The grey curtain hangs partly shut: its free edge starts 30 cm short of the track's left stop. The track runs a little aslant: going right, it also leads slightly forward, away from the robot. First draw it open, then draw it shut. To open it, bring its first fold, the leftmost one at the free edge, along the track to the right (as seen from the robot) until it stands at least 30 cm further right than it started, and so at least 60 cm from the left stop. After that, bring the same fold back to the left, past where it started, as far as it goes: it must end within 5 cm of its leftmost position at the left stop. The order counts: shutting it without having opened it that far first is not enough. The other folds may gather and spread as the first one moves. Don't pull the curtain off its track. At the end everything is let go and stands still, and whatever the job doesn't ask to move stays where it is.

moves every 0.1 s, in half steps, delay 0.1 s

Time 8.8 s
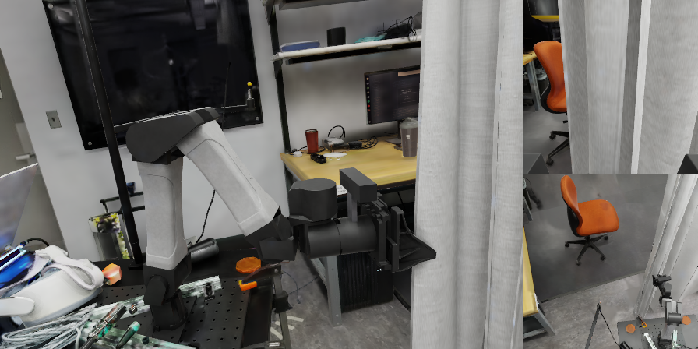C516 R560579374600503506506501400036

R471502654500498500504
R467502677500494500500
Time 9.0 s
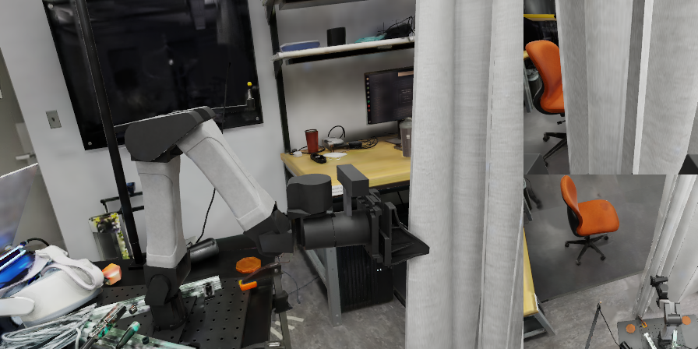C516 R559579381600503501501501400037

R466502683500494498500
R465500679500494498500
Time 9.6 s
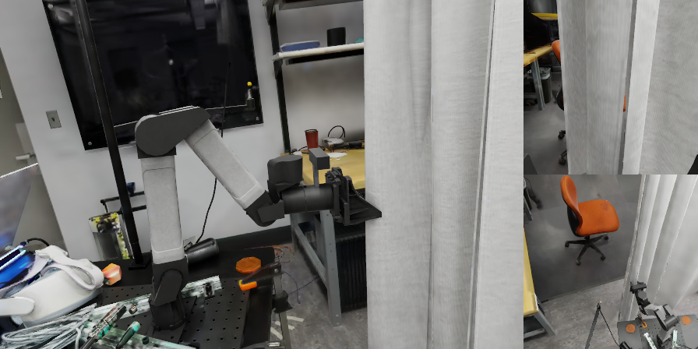C516 R553578417600503503503499400045

R478494669500500498505
R478494673
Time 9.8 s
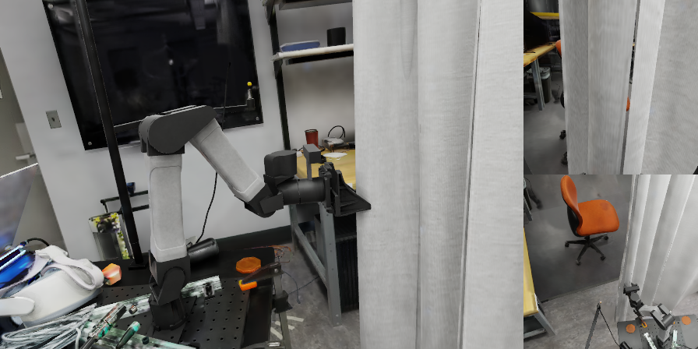C516 R551578432600503500500498400049

R477492677500492498505
R476492681502486498500
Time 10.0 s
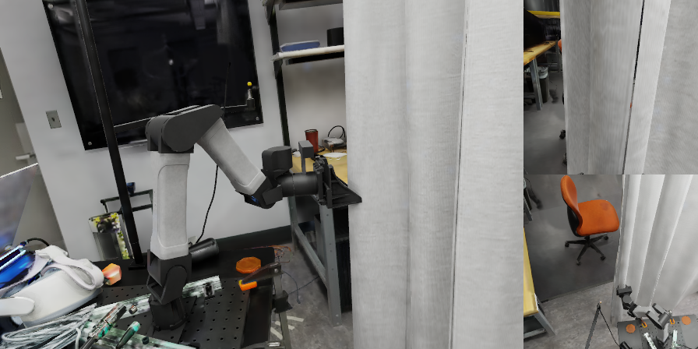C516 R549578444600504497497497400053

R474492683504480497506
R473492688503474495500
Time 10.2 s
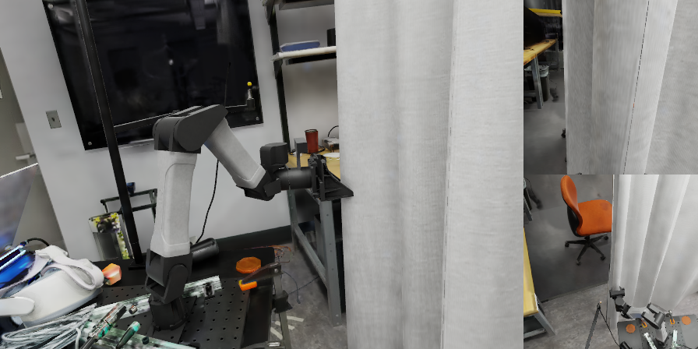C516 R548578456600504497497496400057

R472492692505470495506
R472492694506468497500
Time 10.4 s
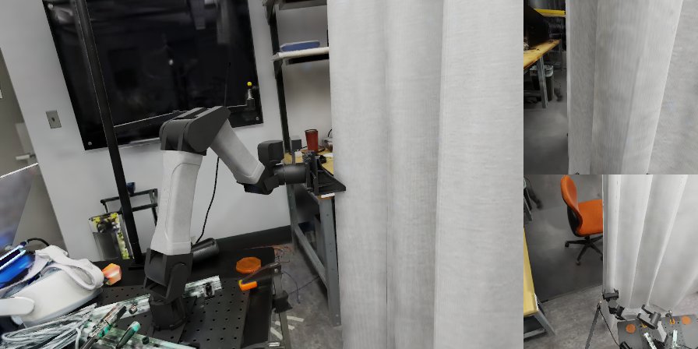C516 R546578465600504497498495400061

R470492696504466497508
R468492697506466497505
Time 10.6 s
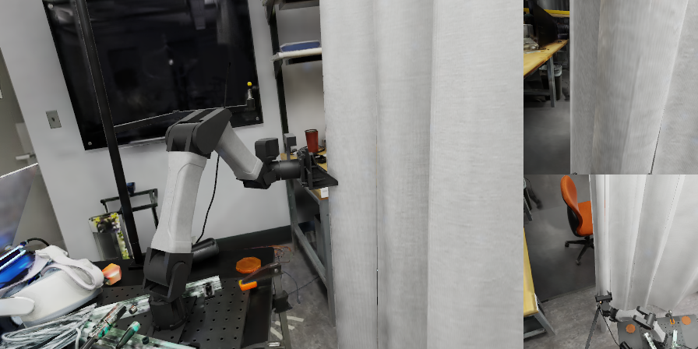C516 R543579482600504502502495400066

R470492692508468497506
R471494690508468497500
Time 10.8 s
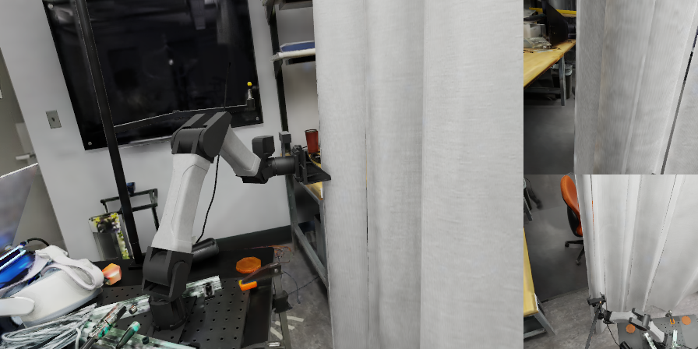C516 R541579492600504505506494400071

R475494675508468497500
R478496660508470497500
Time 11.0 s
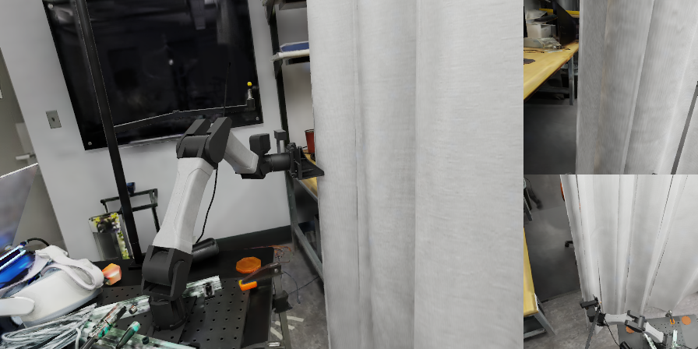C516 R538579506600504509509494401074

R486496635506472497500
R490498616506476497500
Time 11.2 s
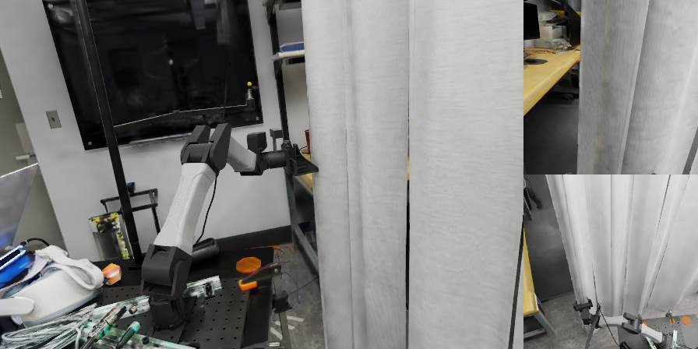C516 R535578520599503514514495401074

R496500592506480497500
R501500575506482497500
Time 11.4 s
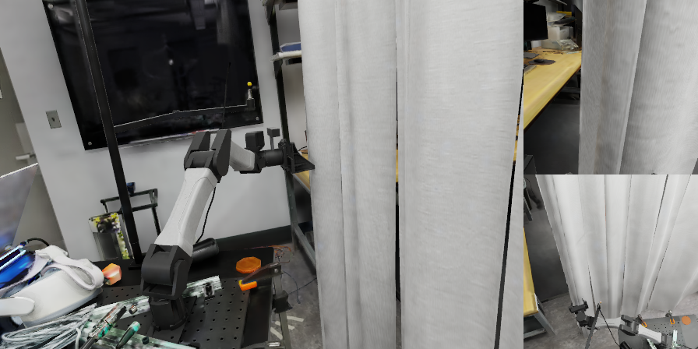C516 R534578526599503516516495401074

R507500550504484497500
R510502533504486497500
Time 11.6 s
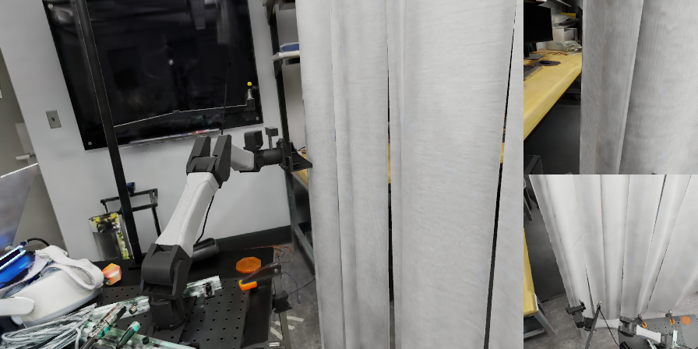C516 R532578532598503518518496402074

R512502524502486500500
R512502524502486500500
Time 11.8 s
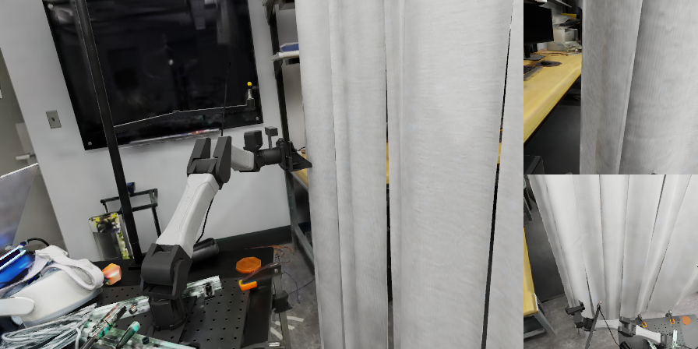C516 R532578533598503518518496402074

R512502524504486497500
R512502522504486497500
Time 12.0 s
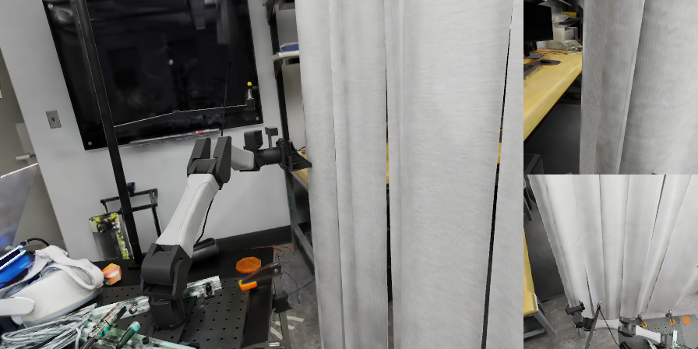C516 R532578533598503517518495402074

R512502522504486497500
R512502522504486497500
R491502520504478497500
R470502516504470497500
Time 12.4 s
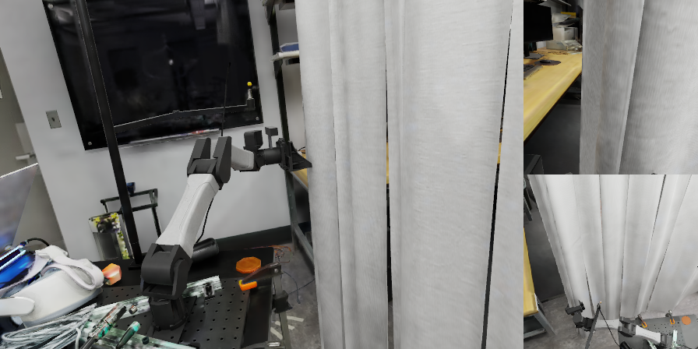C516 R532578533598503517517496402074

R452504503500460500500
R439500491496456501500
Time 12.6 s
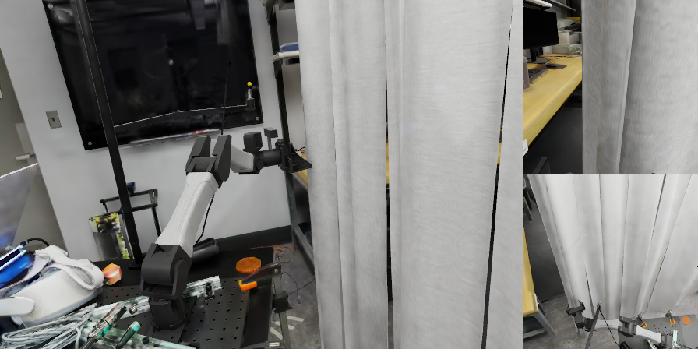C516 R532579533598501520520498402074

R441484476500460500500
R447472465504464497500
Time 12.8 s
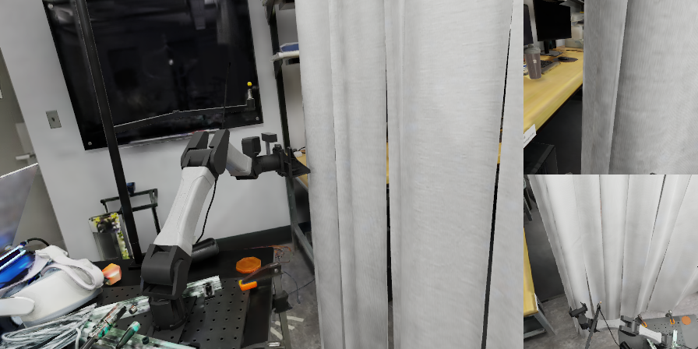C516 R529582530596504528529496404074

R459472465504470497500
R472482466502476498500
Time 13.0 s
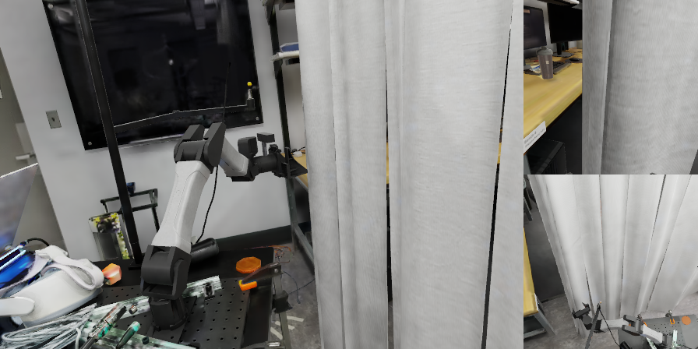C516 R525581526593503536536497407074

R479490484500482498500
R479494498498486498500
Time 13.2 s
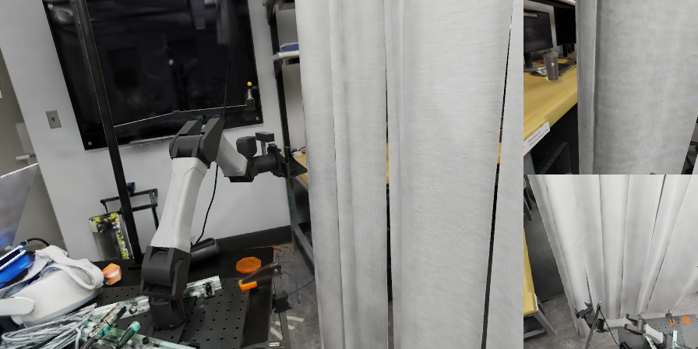C516 R525579522592503540540498408074

R477492506500488498500
R477488506500490498500
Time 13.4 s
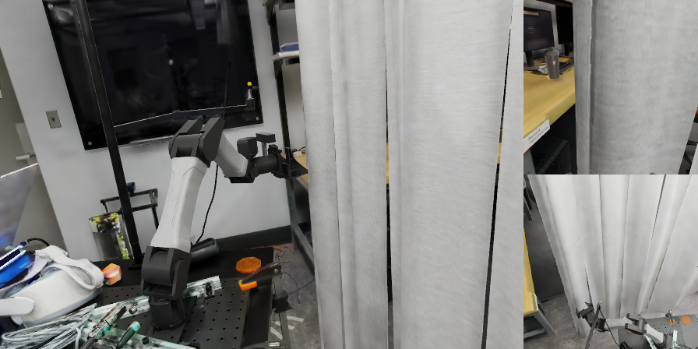C516 R525580521591503541541498409074

R479488506500490498500
R479488506500490498500
